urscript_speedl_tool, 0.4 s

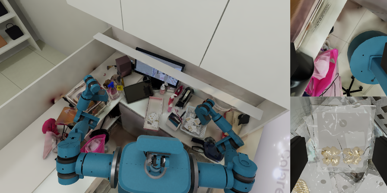R 477 1230 544, 4 100 0, 33 -1 -94, 56. L -309 1057 607, 3 100 3, 99 -3 -11, 72. Camera 1288, 2 85 53, 100 -2 0

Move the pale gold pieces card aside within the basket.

speedl(in_tool([-0.003, 0.003, 0.010, 0.00, 0.00, 0.00]), a=5) # right
rq_move(63) # right
speedl(in_tool([0.000, 0.000, 0.000, 0.00, 0.00, 0.00]), a=5) # left
rq_move(0) # left
